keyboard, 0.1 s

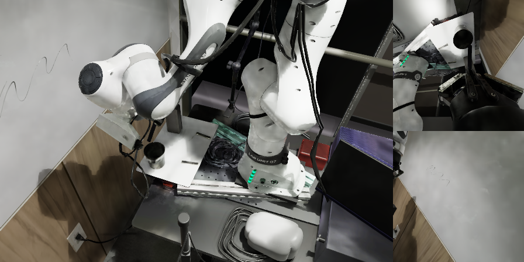R -124 709 699, 29 83 48, -81 -6 59, 11. Camera 947, 0 74 67, 100 0 0

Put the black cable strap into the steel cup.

> x11
